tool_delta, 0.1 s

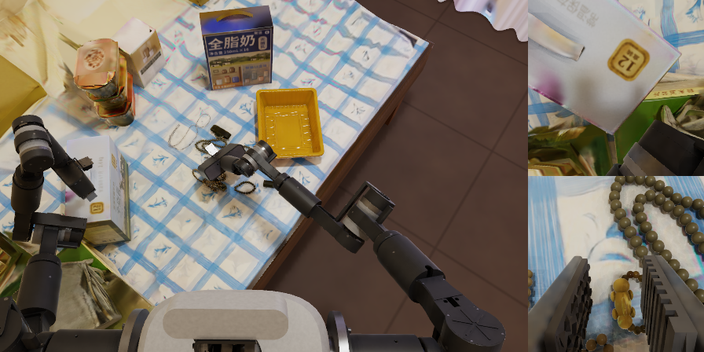R -177 1294 680, -43 74 51, 76 0 65, 21. L -467 1021 456, -1 100 0, 70 0 -71, 80. Camera 1345, 0 90 43, 100 0 0

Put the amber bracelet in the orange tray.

R497501505500500500497 L499498499500500500500
